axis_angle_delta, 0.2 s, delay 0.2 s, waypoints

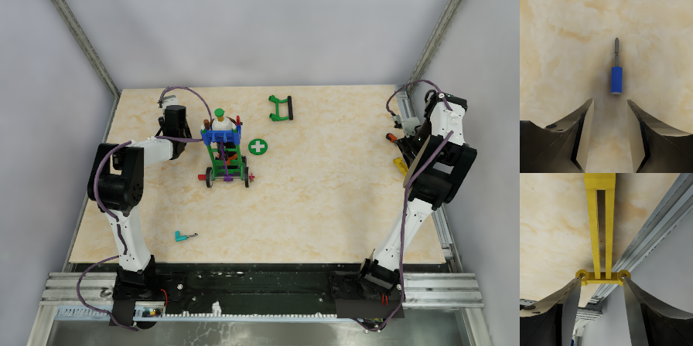R 343 -505 69, -4 0 -100, 36 -93 -2, 45. L 521 285 45, 79 29 -54, 33 -94 -3, 36. Camera -158 -46 946, 49 4 -87, 1 -100 -4

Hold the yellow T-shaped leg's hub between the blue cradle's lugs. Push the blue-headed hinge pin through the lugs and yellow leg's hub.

right position: 2.1 0.9 -0.1; rotation: -0.75 0.50 0.43 0.4; gripper: 4.5
left position: 1.1 -0.2 0.6; rotation: 0.14 -0.99 -0.02 6.1
